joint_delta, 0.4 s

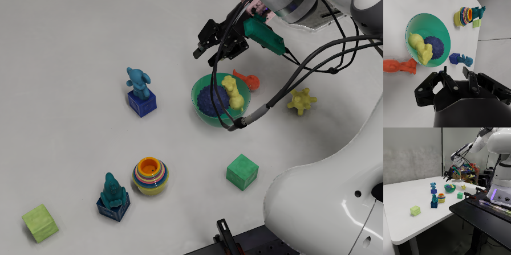R joints -54 64 44 -90 3 126 -21, 644 -60 150, 3 71 -71, 8 70 71, 54. Camera -180 300 1135, 53 -21 -82, -37 -93 0

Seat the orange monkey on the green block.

R341559540454413583003500
